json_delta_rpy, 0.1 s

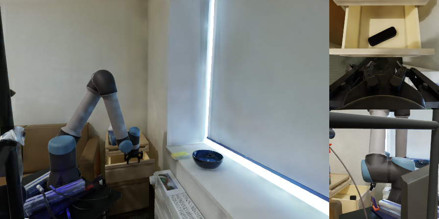R 472 -75 -41, 24 24 -94, 71 -71 0, 70. Camera -476 -811 530, 89 44 -14, 45 -89 1

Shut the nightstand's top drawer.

{"arm": {"position": {"x": 0.2, "y": -0.5, "z": 0.1}}}
